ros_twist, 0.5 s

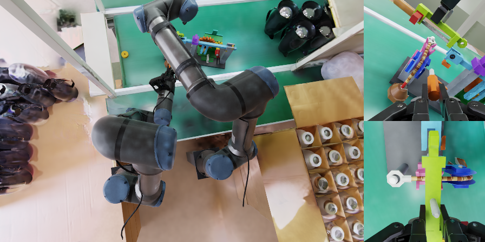R 722 -104 209, 0 6 -100, -96 29 2, 18. L 537 -97 165, 91 -28 -32, -6 -83 55, 15. Camera 140 -14 994, 13 -11 -99, -18 -98 8

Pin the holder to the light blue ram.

right_twist: {linear: {x: 0.000, y: 0.000, z: 0.000}, angular: {x: 0.00, y: 0.00, z: 0.00}}
right_gripper: {position: 0.000}
left_twist: {linear: {x: 0.103, y: -0.090, z: -0.013}, angular: {x: -0.36, y: -0.23, z: -0.09}}
left_gripper: {position: 0.000}
